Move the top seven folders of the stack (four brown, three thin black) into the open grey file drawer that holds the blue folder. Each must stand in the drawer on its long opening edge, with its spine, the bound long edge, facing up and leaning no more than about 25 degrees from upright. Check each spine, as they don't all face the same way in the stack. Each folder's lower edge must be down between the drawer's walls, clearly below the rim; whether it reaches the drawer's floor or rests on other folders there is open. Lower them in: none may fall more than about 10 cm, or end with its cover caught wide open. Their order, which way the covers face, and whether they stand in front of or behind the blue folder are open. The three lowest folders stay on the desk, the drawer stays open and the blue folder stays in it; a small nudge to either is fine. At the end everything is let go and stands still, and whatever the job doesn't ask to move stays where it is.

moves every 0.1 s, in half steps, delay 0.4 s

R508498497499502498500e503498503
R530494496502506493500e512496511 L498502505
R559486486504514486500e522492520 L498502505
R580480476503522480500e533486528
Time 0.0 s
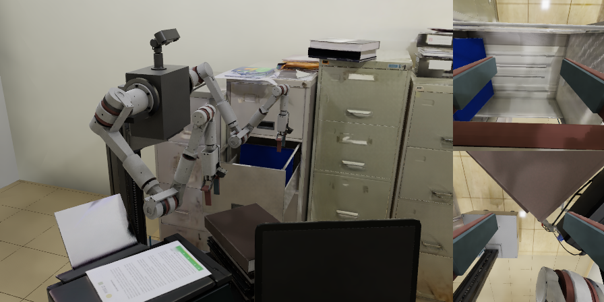C520 R486671580503600499471500404079e449669579 L567689760498600500466500406079e518674782

R597474463502530476500e541482538
R603472451502534476500e546476545
R604472440502536476500e550472550
R596476430501538478500e549468555
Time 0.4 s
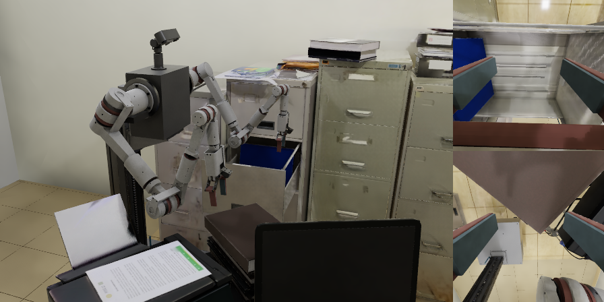C520 R496669575513599499459504409079e453668583 L567689760498600500466500406079e518674782

R585484423498538484500e551464560
R575494425496536489500e550462563
R562504429494532494500e544462563
R547514436493528498500e542458564
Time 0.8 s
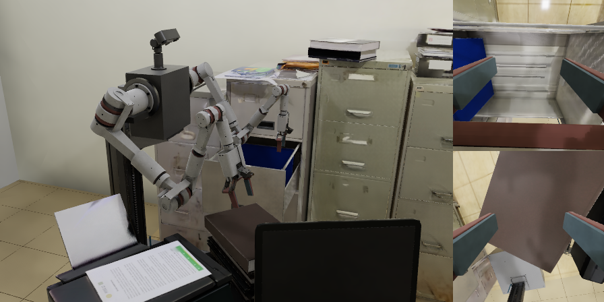C520 R520663557530595490433514427079e464662594 L567689760498600500466500406079e518674782

R536518445491524503500e534460560
R532520459489516506500e531462557
R528522471489510506500e525464553
R524520483490508508500e521468546
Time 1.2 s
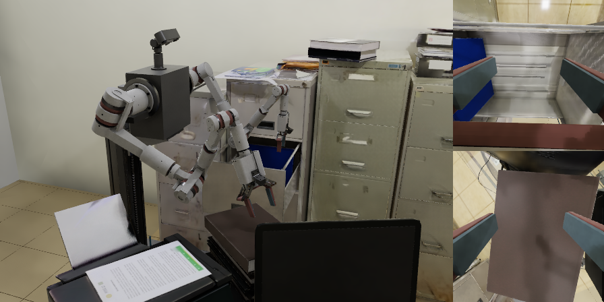C520 R531665539529593475416512446079e472654607 L567689760498600500466500406079e518674782

R521514493492504507500e515472537
R518508498495500504500e511478526
R513504502497498503500e506486517
R509500507e503494508
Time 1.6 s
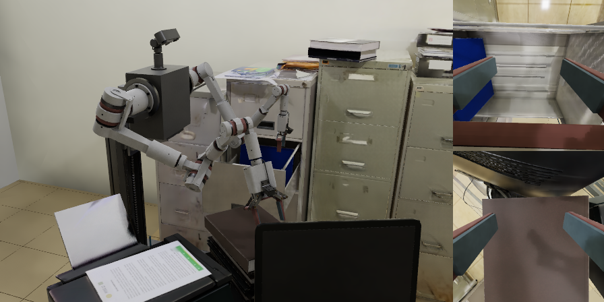C520 R534670531521591465411503454079e477648616 L567689760498600500466500406079e518674782

R507498508
R506498506
R506498506
R506498506
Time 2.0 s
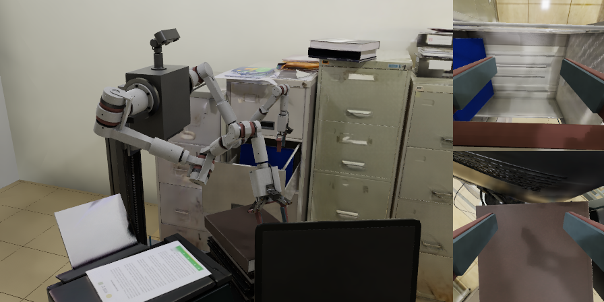C520 R535671530518591462411499455079e479645620 L567689760498600500466500406079e518674782

R505498502
hold
hold
hold
hold
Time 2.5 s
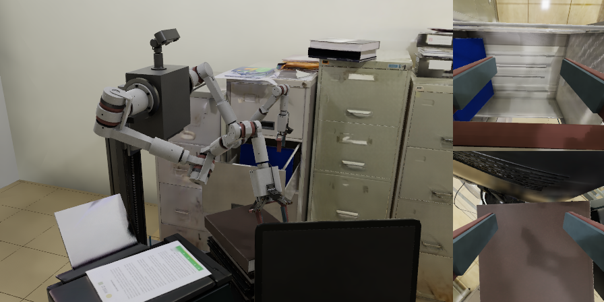C520 R536671530518591462411499455079e479645620 L567689760498600500466500406079e518674782

R509506495497500497491
R517510488492500496491
R519512487490500495493e480538480
R521514488490498495500e475546471
R515518482490498497500
R515518484492500496500
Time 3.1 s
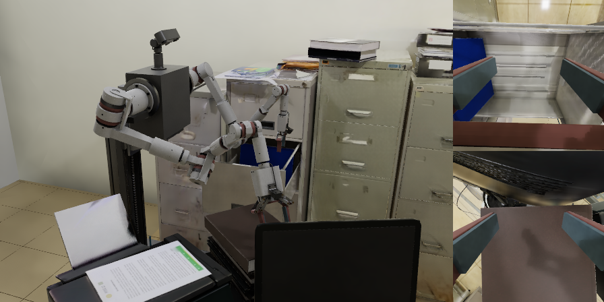C520 R538672529520589460411500455071e478646620 L567689760498600500466500406079e518674782

R512510492494500496500e481526477
R512510492495500498500e477532472
R515512482490500497500
R518514485490500495500
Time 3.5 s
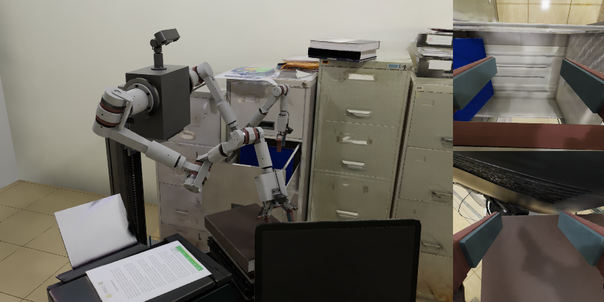C520 R543674526524585454412500453070e474653617 L567689760498600500466500406079e518674782

R519516487490500495500
R514512491493498498500e482522479
R511514494495498498500e481524475
R509518484492500496500
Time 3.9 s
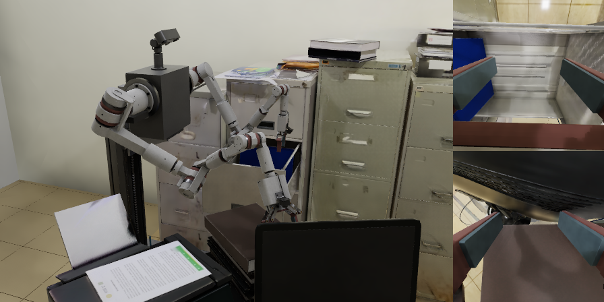C520 R546676524527582449412500453070e471658614 L567689760498600500466500406079e518674782

R513522489492500496500
R509514495
R500518500e489512487
R499524503e485516486
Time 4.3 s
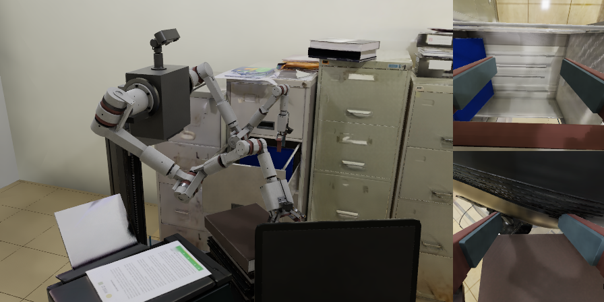C520 R550680521530577444412500452070e467662612 L567689760498600500466500406079e518674782

R497518499
R493506511
R488504521
R488504521
